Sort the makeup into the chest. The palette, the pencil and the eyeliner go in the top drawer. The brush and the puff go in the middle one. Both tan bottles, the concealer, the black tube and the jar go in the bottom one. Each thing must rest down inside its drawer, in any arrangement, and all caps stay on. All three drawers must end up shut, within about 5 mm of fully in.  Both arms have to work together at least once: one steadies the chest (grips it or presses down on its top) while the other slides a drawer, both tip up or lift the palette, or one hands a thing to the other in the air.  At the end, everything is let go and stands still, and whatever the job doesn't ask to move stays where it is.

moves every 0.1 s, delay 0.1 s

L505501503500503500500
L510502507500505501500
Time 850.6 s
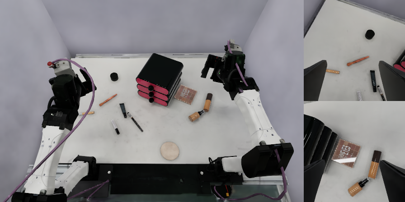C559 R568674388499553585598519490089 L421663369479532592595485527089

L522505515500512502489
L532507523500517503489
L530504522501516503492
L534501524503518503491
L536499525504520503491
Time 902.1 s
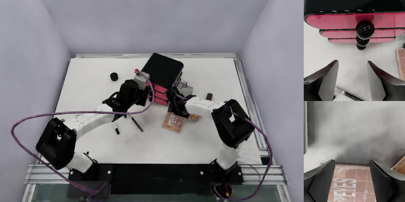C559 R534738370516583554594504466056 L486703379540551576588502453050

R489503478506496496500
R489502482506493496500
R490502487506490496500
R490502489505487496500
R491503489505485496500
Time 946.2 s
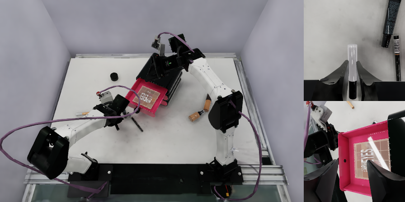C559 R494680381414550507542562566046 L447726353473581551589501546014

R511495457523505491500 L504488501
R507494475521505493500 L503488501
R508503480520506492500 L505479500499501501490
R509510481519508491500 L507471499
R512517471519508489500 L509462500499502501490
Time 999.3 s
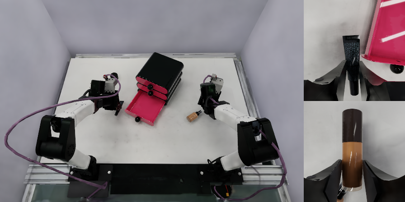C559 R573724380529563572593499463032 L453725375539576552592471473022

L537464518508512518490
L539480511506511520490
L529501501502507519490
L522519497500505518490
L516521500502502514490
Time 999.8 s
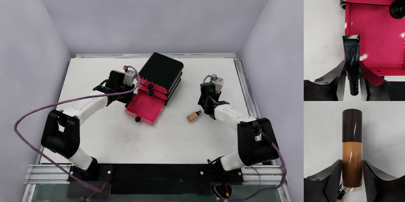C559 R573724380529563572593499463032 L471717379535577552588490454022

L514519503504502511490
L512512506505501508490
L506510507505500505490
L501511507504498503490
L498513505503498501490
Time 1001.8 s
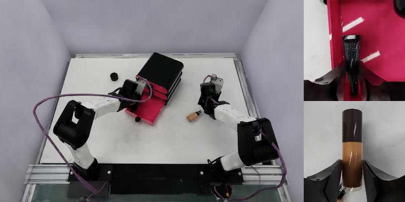C559 R573724380529563572593499463032 L475732380528580554587503451022

hold
hold
hold
R496499498500498499490 L501500499500500500514
R491498495501496499490 L501500499500500500513
R480496489501491496490 L501496499500500500512
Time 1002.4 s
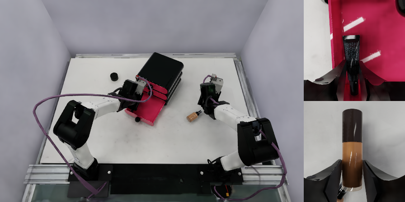C559 R572725380528564572593499464032 L475732380527580554588503452028

R471491484502487495490 L501492499
R464484482505484493490 L501480499
R464478482506483492490 L501468499
R478482487506489493490 L501466500
R480484487505490493490 L497455507503502500500
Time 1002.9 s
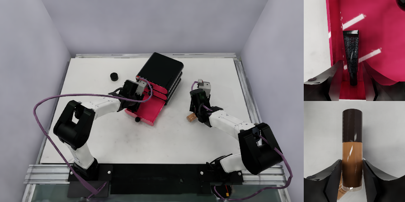C559 R557724373515562577599494486032 L475731378526581552587503451034

R480486485504490492490 L491451510503504501500
R484487487504492493490 L490459508502504502500
R480486486504490493490 L480465513502509503510
R482486486504491493490 L469471517501512504510
R485488487504492493490 L468475517501512504507
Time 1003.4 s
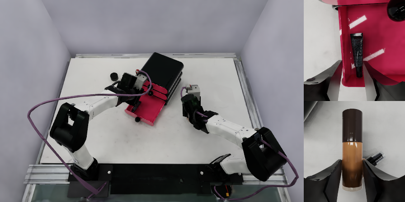C559 R547721368505560580599488503032 L472722382526581553585507448040

R481487486504491493490 L470480524501513502509
R482487487504491493490 L474488526500514500509
R482487487504491493490 L477494527498514498507
R480485488505491493490 L473501530497513497509
R479483490505491494490 L475503530497513496509
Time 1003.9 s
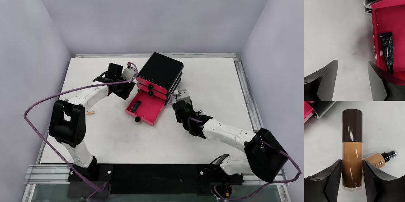C559 R536721361496559580596480520032 L460719392529582550580509440053

R479481492506491494490 L477501530497513495507
R477480495506492495490 L477500531498513494510
R474478499506493496490 L477500531498513493509
R473478502506494497490 L478500529497513493506
R469481505505493497490 L486497518498511494500
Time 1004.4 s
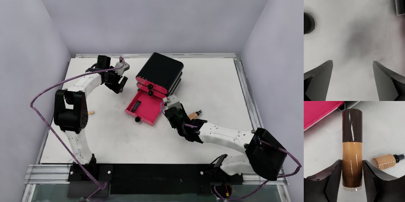C559 R526719355487559580590473535032 L448723405536582545574505433069

R466484506504493496490 L496494506498508495500
R461486511504493497490 L503492496498507496500
R458486515503494498490 L505489497499505496500
R458488521503496499490 L505489499500504497500
R456488526502497501490 L505488500500503497500
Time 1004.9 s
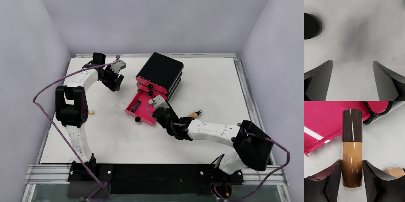C559 R513719356481560578583468545032 L445725408539582541570501429069

R455490529502497502490 L504490500501503497500
R454491530501497503490 L502493500
R466490524501498503490 L501497498
R467491525501499504490 L499498499
R466492526501499503490 L498497500
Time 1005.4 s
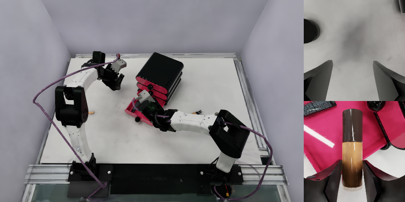C559 R499721364479561577581466549032 L447723408543581539568499426069

R468500529500499503490 L498497501
R476510529 L498498501
R492519525 L498498501
R499520524502501503490 L498498501
R497510522503501505490 L498498501
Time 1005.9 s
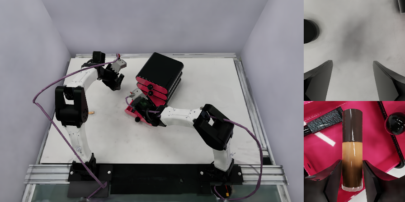C559 R491728371479564574579466551032 L447723408543581539568499426069

R499508521504501506490 L498498501
R500507519503500505490 L499498501
R502508518503500504490 L499498501
R502506516502501503490 L500498501
R502502515502501503490 L500498501
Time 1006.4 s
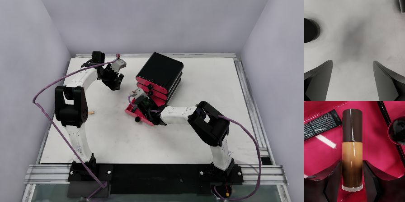C559 R492734376478563575580467551032 L446723408543581539568499427069

R501498515502501504490 L500498501
R503498515502500503490 L500498501
R504499516502501503490
R504500515
R504500515
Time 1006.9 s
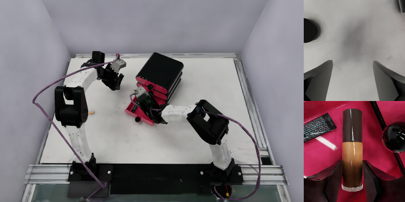C559 R493735379477562575580468550032 L446722408543581540568499427069

R503500512
R503499509
R502499507
R501499506
R501499506
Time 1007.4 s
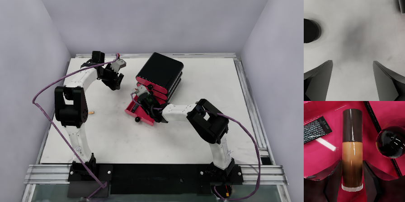C559 R494735381477561576581468550032 L446722409543581540568500427069

R501499506
R501499505
R501499504
R500499502
hold
hold
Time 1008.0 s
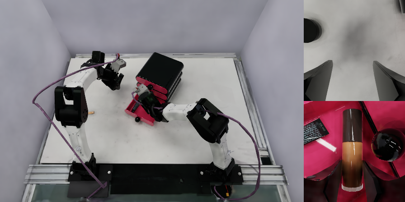C559 R495735382477560576581469549032 L446722409543581540568500427069

hold
R499499500500500500514
R499499500500500500513
R500494498500500500512
R501489495
R503476489
R506463482
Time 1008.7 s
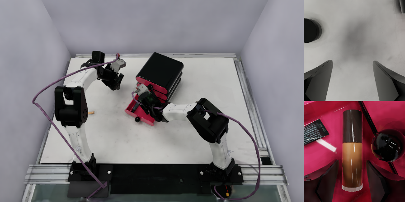C559 R495735383477560576581469549044 L446722409543581540568500427069

R507463484
R509459480500498500500
R513464476498496498500
R521477471495491494500
R524484469493485492500
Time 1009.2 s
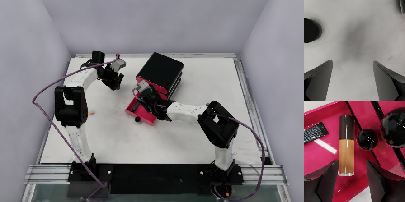C559 R496723379475559577581469550044 L446722409543581540568500427069

R527493470491479490505
R529501471490475488505
R532505473489473487506
R531506471489471487500
R529506470489470488500
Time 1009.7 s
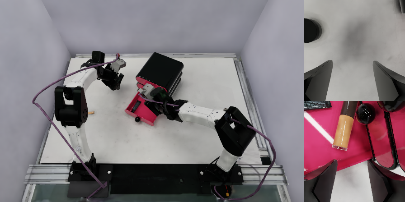C559 R505720372464567565564467569049 L446722409543581540568500427069

R528505468489469488500
R530506469489469488505 L499501502499497500500
R531507470488469488505 L498501504499495500500
R533508471488468488506 L495501511499489500500
R534508472487468488500 L493501519500483500500
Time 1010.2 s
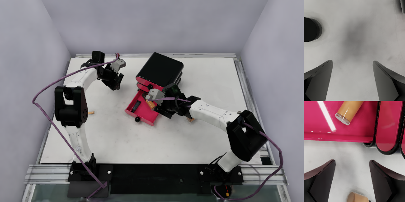C559 R516721367456577546536468588055 L446722409542581540570500428069

R535506474487468489505 L491502526500478500500
R534502476487468490500 L489503532500475500500
R533497481488467491505 L488507535499473499505
R533497484488467492500 L487512534498471499505
R534502483486467491500 L487513532498471499506
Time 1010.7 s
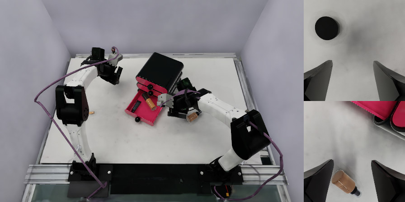C559 R530722364456587523502475597061 L442720417531581550585501447072

R536506480484467490500 L487512531498470500500
R525505478486474493500 L491510524499478500500
R523502477487476494505 L492509522499480500500
R520500477487478495505 L494511518498482500500
R521499480487480495500 L494511520498482500500
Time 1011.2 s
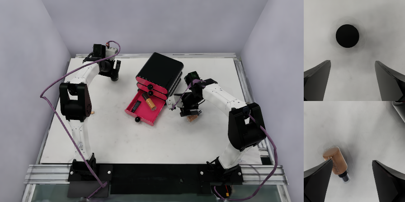C559 R542724365463593504472485595065 L438721426516580557596500473076

R516499482488485497500 L496513513497486500500
R514499480489487497500 L497515508496488500500
R512498479489488497500 L497515505495489500500
R513497481490490497500 L498514507496490500500
R514498483490491497500 L498514507496491500500
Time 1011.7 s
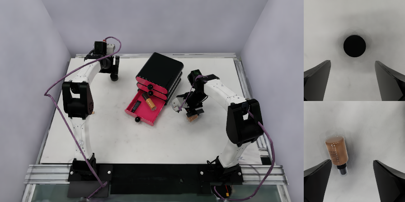C559 R547725365466594494456490589067 L436720431508580560599499487076

R514498483490492496500 L498515505496491501500
R514498483490492496500 L498515505496491501500
R513498483489492496500 L498515505496491501500
R511497482490494496500 L499515504496493501500
R508497482490496497500 L499515502496495501500
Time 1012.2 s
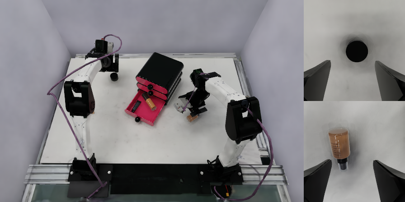C559 R550725366469595489448493585067 L436721433503580560600499496076

R506496481491497498500 L499515500496497501500
R505496481491498498500 L500514499496498501500
R505496482492499498500 L501514500496499501500
R504496482492500498500 L501513500497499501500
R504497483492500498500 L501509499
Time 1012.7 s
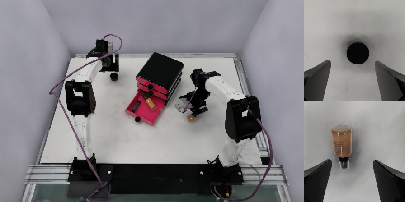C559 R551725365471595487446495584067 L435723434501581559600499499076

R503497485493500499500 L500504498
R503498488494500499500
R502500491496500499500 L499498500
R501500495 L499498500
R500501498 L499498500
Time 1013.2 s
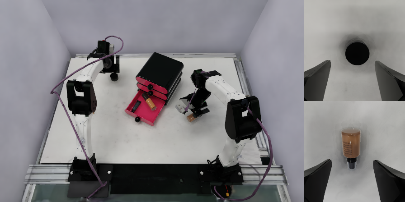C559 R552724361472594481445501584067 L436725434501582557600500499076

L499498500
hold
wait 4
R499507501 L502505500
R500513500 L503512499
R500525500500501500500 L505522500
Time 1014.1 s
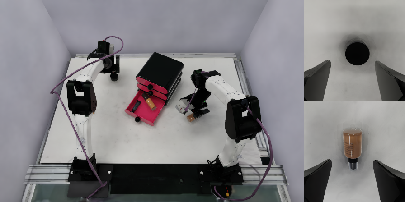C559 R552724361472594481445501584067 L436726433501582557600500499076

R500536498 L507528502
R499538498 L507527508
R497535500 L507527511
R496527502503502501500 L505526511
R497522503503502501500 L503530508
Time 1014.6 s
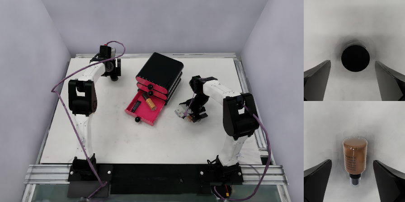C559 R552735359473594479445503584067 L437732434501581558600500499076

R498517502502502501500 L502529504
R498513502 L502525502
R498509500 L502520500
R499506498 L502517499
R500505497499502500460 L502517499498500500460
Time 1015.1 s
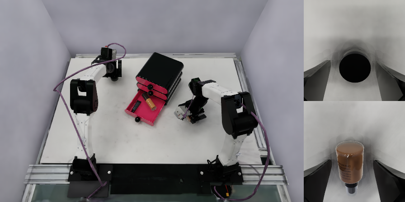C559 R552740361472594482446500584067 L437736436501581559600500499076

R500504496499502500460 L502516498498499500460
R500503496499502500460 L502516498497500500460
R500503497499501500464 L502516498497500500460
R500503497499501500464 L502516497497500500460
R500502497499501500464 L501516496496500500460
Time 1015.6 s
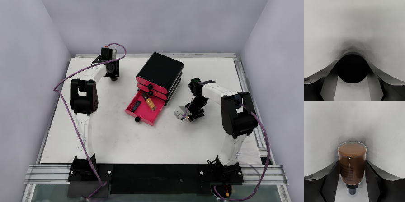C559 R552740361472594482447500585037 L437736437501580560600500499046

R499495497 L502508493496500500490
R498487498 L502500491495500500490
R495474498 L505487488495500500490
R492460499 L507474485495500500490
R489452501 L508465483495500500490
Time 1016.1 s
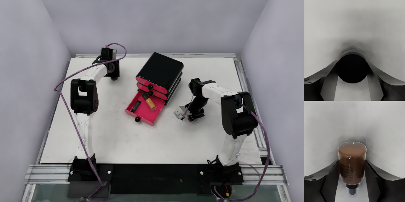C559 R552739360472594480448502585037 L437736437500580560600500500047

R488447505 L508456485496501500490
R491457502503499501490 L505456489
R495468499 L503457494
R497477498 L501457500504500499490
R497480500 L500457503506500499490
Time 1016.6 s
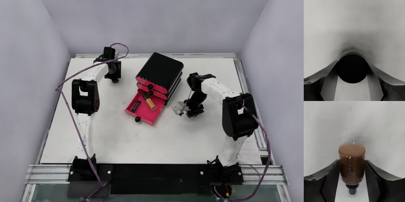C559 R550731361473594480448503585037 L440736431500585553600501499047

R497481502503499502490 L500457504507500499490
R496481503503499502490 L500457505507500499490
R496482504503499502490 L501458506507500499490
R496486503503499502490 L501464507507500499490
R497494501 L501475507506500499490
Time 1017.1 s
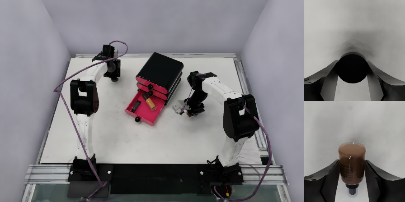C559 R549727361472594481448502585037 L440730431500584554600500499047

L500492503
R500503499 L500506500
R500503500 L500511500
R500503500 L500511500
R500503500 L500511500
R500503500 L500511500
R500503500 L500510500
R500503500 L500510500
R500503500 L500510500
R500503500 L500510499
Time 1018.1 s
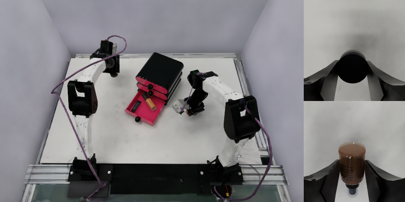C559 R549725361472594482448501585037 L440723433501581559600500499047

R500503500 L499509499
R500503500 L499507498
R500503500 L499504498
R500503500 L500502498
R501503499
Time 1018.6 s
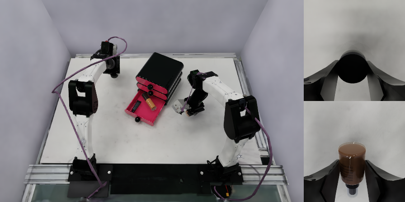C559 R549725361471594482448500585037 L440725433501582558600500499047

R501502499
R501502499
hold
hold
hold
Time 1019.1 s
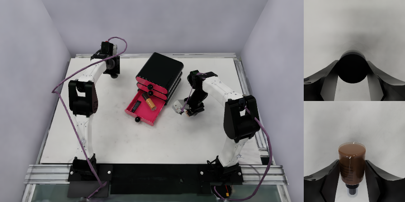C559 R549726361472594482447501585037 L440725433501582558600500499047

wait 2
R493498499501498501490
R485497499502497503490
R470494498505494505490
R458492497507492508490
R453489497509491509490
R451486498510492511490
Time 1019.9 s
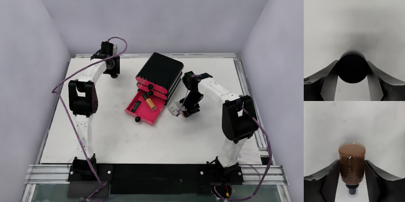C559 R541726360470594481441497580037 L440725433501582558600500499047

R452482501511493512490
R451480502512494513490
R461481503510496511490
R460480503510496511490
R458480503510496511490
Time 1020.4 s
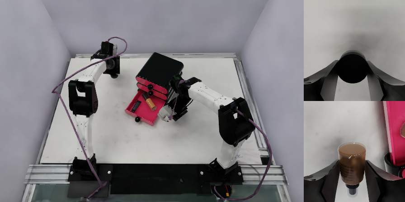C559 R524724358463592484432485571037 L440725433501582558600500499047

R451478503512494512490
R457478504511496512490
R456476506511496513490
R454475508511496514490
R448473508512494515490
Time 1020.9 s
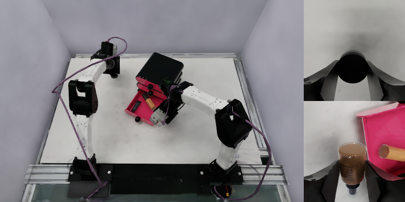C559 R512723356458590487427475563037 L440725433501582558600500499047

R453474508511495513490
R450475514511495514490
R449479520511495514490
R446482522511495514490
R446487528511494513490
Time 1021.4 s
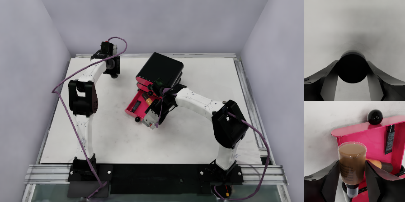C559 R498720356450586490424463554037 L440725433501582558600500499047

R448488535510494513490
R449488543510495513490
R461487535509496512490
R469495528509497510490
R477501522508497509490
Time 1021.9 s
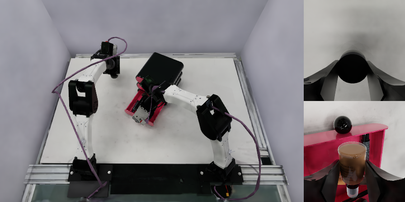C559 R484724365445583491424455547037 L440725432501582557600500499047

R477505523507498509490
R480502521507498508490
R482501517506499508490
R485496516507499508490
R486496514506500508490
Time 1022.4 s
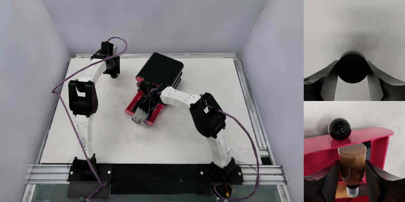C559 R480731367444582491424453544037 L440725432501582557600500499047

R489501512505500507490
R492504509504500505490
R493504509503500505490
R493502509504500505490
R492501510504500505490
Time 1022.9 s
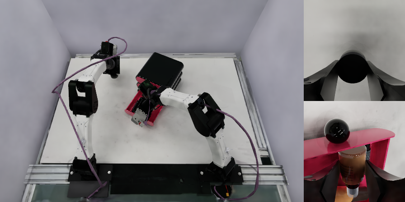C559 R479734368442581492424451543037 L440725432501582557600500499047

R493501509504501505490
R493498510504501505490
R493495509503501505490
R493493509503501505490
R494494508503501504490
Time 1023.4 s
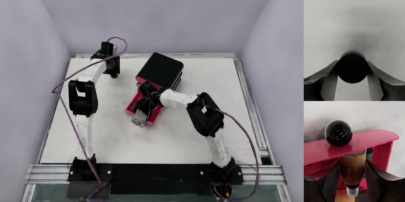C559 R479736368442581492425450542037 L440725432501582557600500499047

R494494509503501504490
R495494508503501504490
R496496506502501503490
R498497504
R499498501
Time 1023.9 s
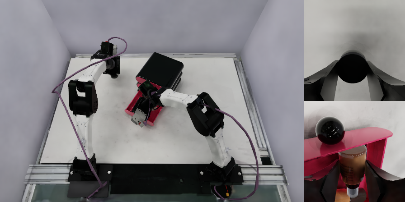C559 R478735370439579495426446541037 L440725432501582557600500499047

hold
hold
hold
R501500499499500499514
R501499499499500500513
R503495498499500500512
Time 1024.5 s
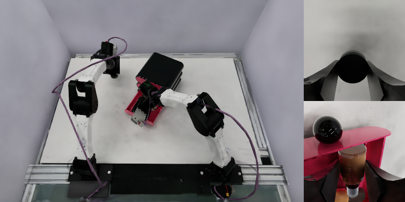C559 R477735371438579495427445541042 L440725432501582557600500499047

R506490496
R514478493
R522466489
R520465489
R523460487500502500500 L502499495500502500490
